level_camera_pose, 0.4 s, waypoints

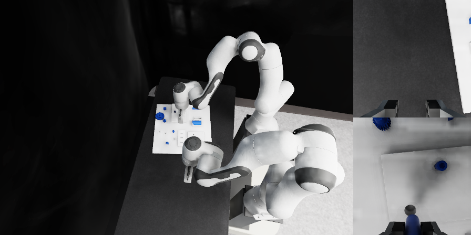R 45 1231 789, 10 100 1, 13 -2 99, 15. L 69 1098 378, 0 100 0, 18 0 98, 27. Camera 1298, 0 85 53, 100 0 0
R511808447510600501513498599015 L517774344500600500518500598027

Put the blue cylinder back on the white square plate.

R511810447512599499513500599000
